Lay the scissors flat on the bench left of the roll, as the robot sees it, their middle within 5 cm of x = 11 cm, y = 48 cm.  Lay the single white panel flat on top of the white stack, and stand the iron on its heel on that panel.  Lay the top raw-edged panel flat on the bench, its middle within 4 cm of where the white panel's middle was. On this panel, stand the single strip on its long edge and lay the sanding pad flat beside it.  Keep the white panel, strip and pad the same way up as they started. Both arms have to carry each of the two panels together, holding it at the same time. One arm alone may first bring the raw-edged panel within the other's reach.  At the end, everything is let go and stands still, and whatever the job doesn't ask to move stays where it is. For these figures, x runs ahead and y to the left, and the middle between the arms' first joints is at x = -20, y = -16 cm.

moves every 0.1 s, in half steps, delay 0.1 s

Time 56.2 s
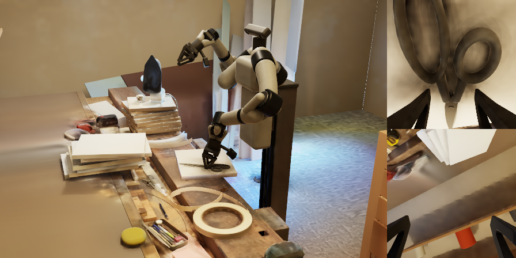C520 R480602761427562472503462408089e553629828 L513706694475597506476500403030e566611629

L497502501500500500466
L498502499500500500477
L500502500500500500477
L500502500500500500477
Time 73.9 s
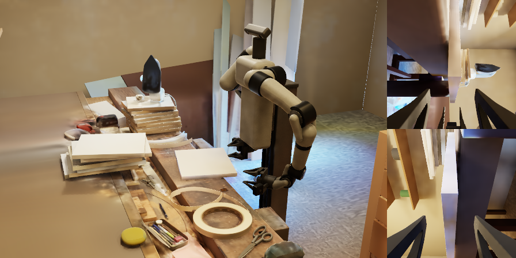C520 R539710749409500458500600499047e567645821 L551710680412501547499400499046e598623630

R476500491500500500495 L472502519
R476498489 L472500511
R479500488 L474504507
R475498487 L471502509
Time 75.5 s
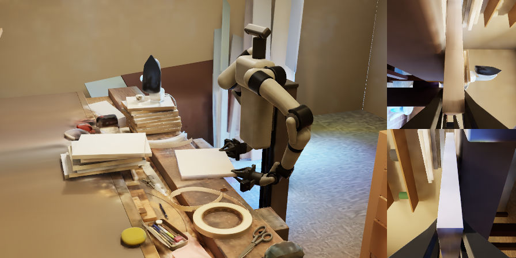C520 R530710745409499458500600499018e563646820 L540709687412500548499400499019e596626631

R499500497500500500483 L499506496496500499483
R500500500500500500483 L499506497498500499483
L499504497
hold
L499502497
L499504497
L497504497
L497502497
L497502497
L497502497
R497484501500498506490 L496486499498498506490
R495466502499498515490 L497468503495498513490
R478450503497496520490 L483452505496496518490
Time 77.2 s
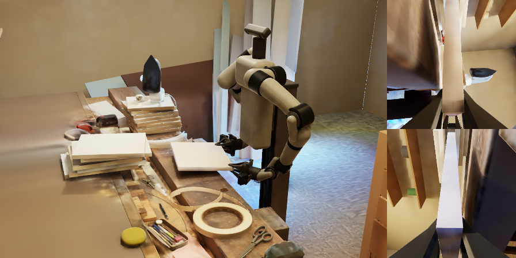C520 R522700745411489455489599497018e557642823 L535700688411492544511401503018e597624630

R443434498496494524490 L447436500496496522490
R441440498496496522490 L444442497497498520490
R436442496497496520490 L438444494495498519490
R432444494497498520490 L431446492496500518490
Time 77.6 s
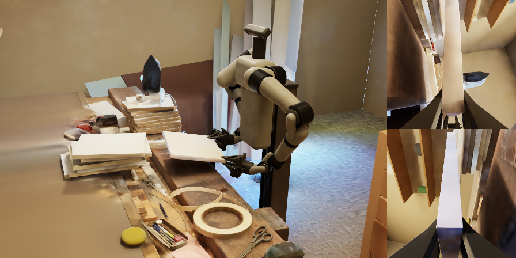C520 R512691745414480453480598495018e551639825 L526691688411484542519402505018e595622630

R429446495496498518490 L427448490496500516490
R430452494496500516490 L424454492497502514490
R430456494497502514490 L423458489498504512490
R430458494498502512490 L421460488498504510490
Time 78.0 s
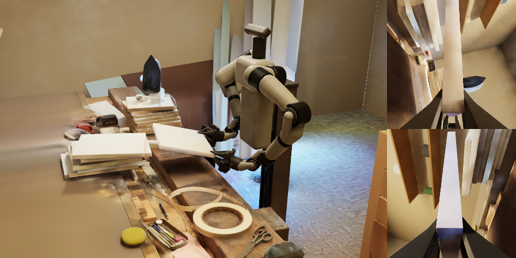C520 R499685744415475454475597494018e545636826 L513685686412480543525403506018e592622629

R430460494498504512490 L421462488498504510490
R428462493498504510490e485498499 L421464488499504508490
R429464491499504508490 L420466486497504508490
R431466490498504506490 L421466482498504506490
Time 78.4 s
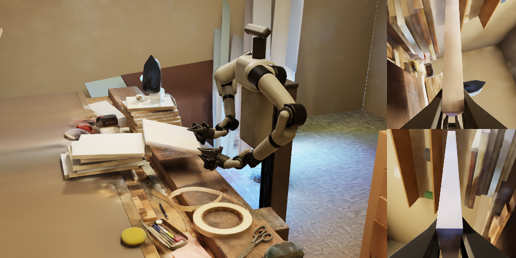C520 R485680742414474456474596495018e541636825 L497680684414479546526403505018e587623628

R431468490499504504490 L423470483499504504490
R428468487499504502490 L420468479499504502490
R428466487499504502490 L418468479500504500490
R429468485498506499490e490514492 L419470477499504497490
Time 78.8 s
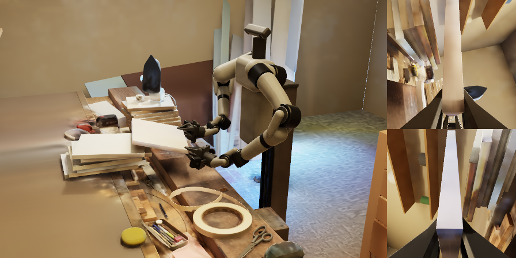C520 R474679740412478457478597496018e538637824 L484679682414482548522403503018e583624628

R427470484499506497490e491518490 L419472477499504497490
R430472483499506496490 L420474475499504496490
R430474481500504494490 L422476476500504494490
R427474480500504494490 L418474474501504492490e470516506
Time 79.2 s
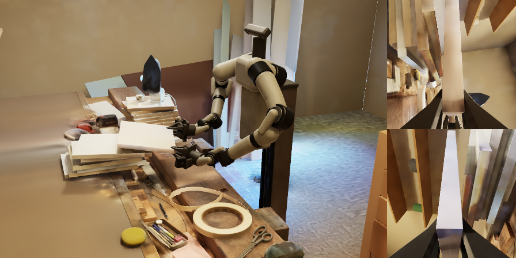C520 R462678737409487460487599499018e536639822 L470678678414489550513401501018e576625629

R427470480498504493490e488524481 L419470472500504494490e469520508
R449470488e500524487 L448476479
R462480493500504500490 L461484486501500498490
R464486489499504497490 L459488485500502494490
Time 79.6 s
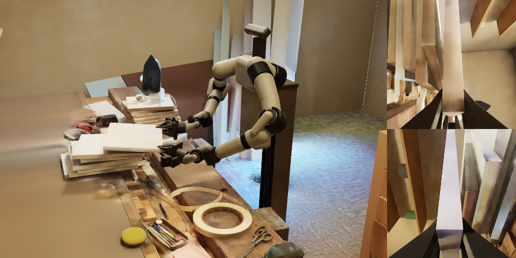C520 R453677734408494461494600499018e533642819 L460676675415495552506400501018e571629630

R455476488498504499490 L451482482499502496490
R462470493e501522485 L458474487e488522509
R470478495499502504490e509526486 L469484486499500502490e497528509
R478488496499502502490 L477496487500498500490
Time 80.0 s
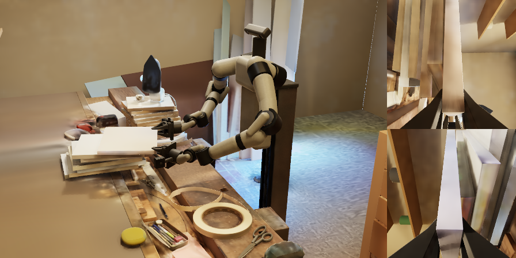C520 R446676732407498462498600499018e533645817 L453675673415498553502400500018e568631632

R482500496 L483504494501500498490
R480494497499502502490 L482498491500500500490
R484494498e512522490 L486502493500500500490e498522510
R491500501500502500490e519524490 L492506493501498498490e505528510
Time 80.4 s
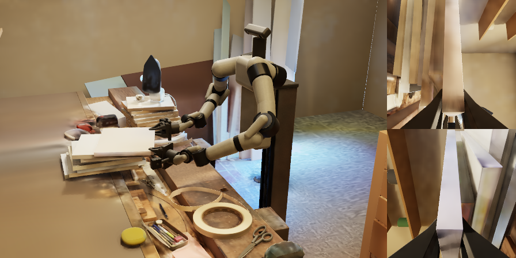C520 R444677731407500463500600500018e534649815 L450677672416500554500400500018e567634634

R495502502 L498510495
R499506502 L502514501
R499502502500500500517 L501510496499500497517
R499502504500500500517e510508497 L501508498501500498517
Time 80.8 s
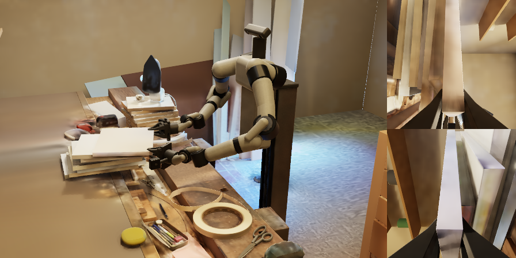C520 R444677731407500463500600500018e535651813 L449677672415500553500400500018e567637634

R499502504500502500515e510508497 L501508496498500499516e505510504
Le506510502
L504506501
L504504506
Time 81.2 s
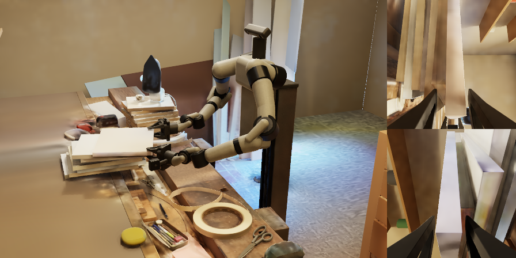C520 R443678731407500464500600500033e536651813 L449678671415501553499400501034e567637635

L503502503
hold
hold
hold
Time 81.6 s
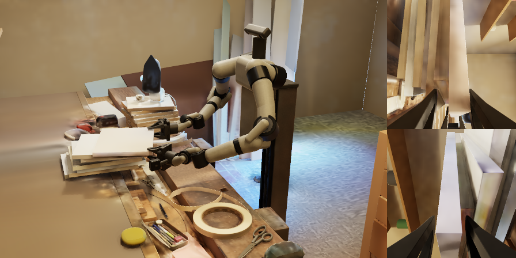C520 R443678731407500464500600500033e536651813 L450678671415501553499400501034e567638635

hold
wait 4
R519500507 L519498488
R539500514 L539496474
R559502526501500504500 L554496464
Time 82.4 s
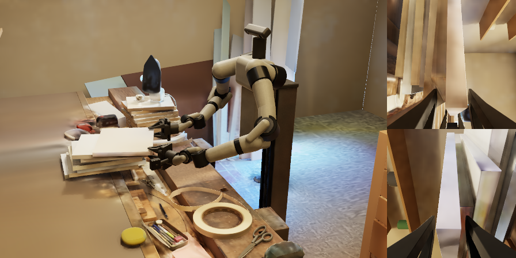C520 R447677732407500464500600499033e539651815 L452677671416500554500400501034e570637634

R565506532504502508500e554492528 L557496459e552480479
R549506524504502506500e544498518 L541494475e541492487
R529510515503508516500 L544486490503504499506
R513506511504516529500 L555476501504508499506
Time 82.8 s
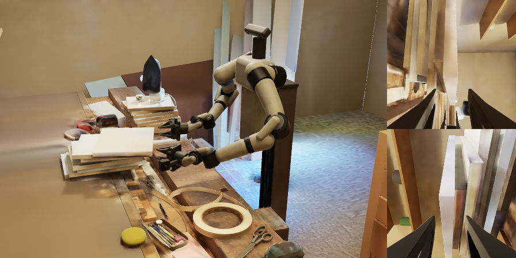C520 R456678737406493467492600501033e547652816 L462676666416502554499400501036e578632629

R507514505509518533500 L562462506504512501509
R504518499512518532500 L561464503500512500506
R499512497521512529500 L562466510501512498509
R496506494529506525500 L560464509503512499507
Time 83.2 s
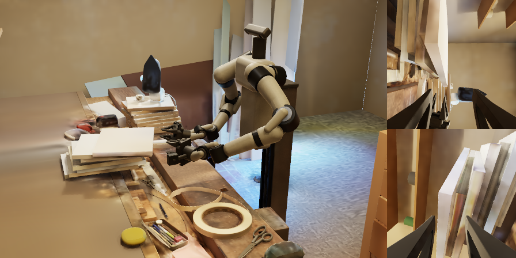C520 R458682737406476476472595513033e550658810 L473668668421501562500400501046e585622626

R492500497536500519500 L561464507503512499510
R491502501538496512500 L561464507500512500507
R494498504540492506500 L556462510502512501508
R492498510544490503500 L552466508502512501505
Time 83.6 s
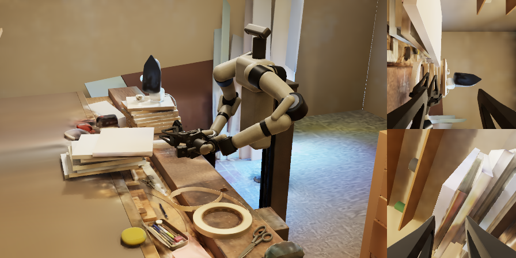C520 R458682737409474467463586535033e546657810 L485661671427501569499400500057e589611624

R494498511542488501505 L531480503
R495494513542486501505e465444543 L510490497
R495490515540484500500e467436543 L499496496
R496490518541486498500 L499496497
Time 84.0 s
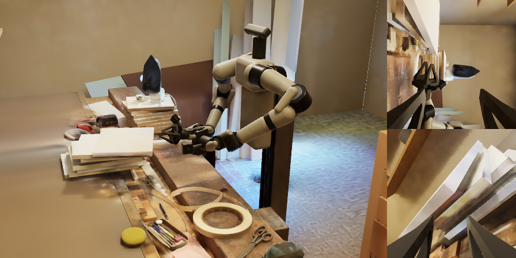C520 R457682739413486454459574554037e538646818 L489660671430502571498400501059e591605623

R498496518542486496500 L498496499
R494488517541484498500 L498494499
R497490520542482496500 Le495488502
R496490522542482496500 Le495488502
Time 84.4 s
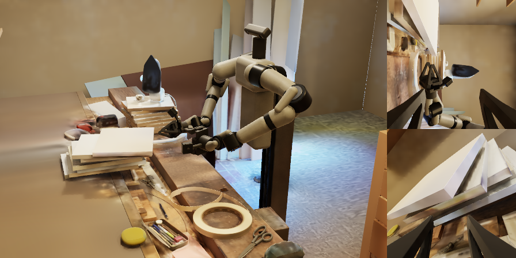C520 R457681743418503444456558568037e531631824 L490659672430501571498400499059e591605623

R496488524542484496500 L496498494
R497488526542484496500 L495494496
R497484531540484495506 L502504501
R494484538540484495506 L502504501
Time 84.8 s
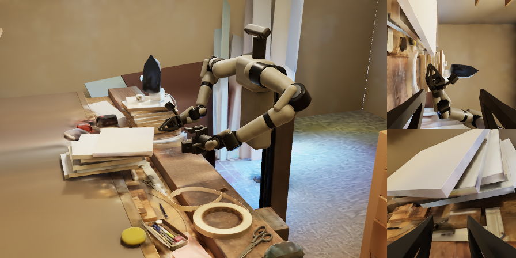C520 R457679747425522437448540576039e524611827 L489659671430501571499400500059e590604623

R493480549543488494505
R492478557543490494500
R492474567535498498500
R493474576525506501500
